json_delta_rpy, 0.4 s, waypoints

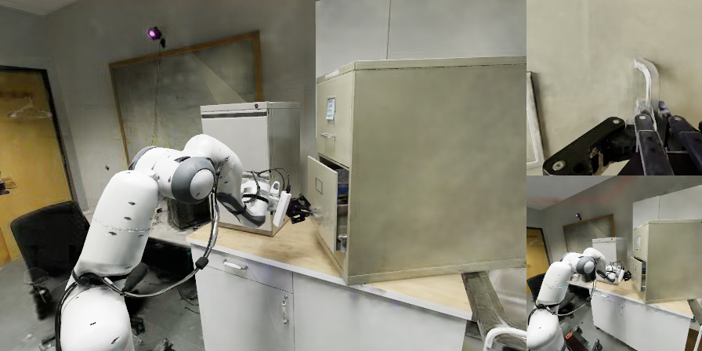R 766 -172 217, 58 -74 -34, -20 27 -94, 12. Camera -173 -551 640, 81 54 -24, 54 -84 -5

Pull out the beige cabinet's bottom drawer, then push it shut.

{"arm": {"position": {"x": 40.3, "y": -45.3, "z": 0.0}, "rotation": {"roll": -0.2, "pitch": 0.4, "yaw": 0.6}, "grip": 0.00}}
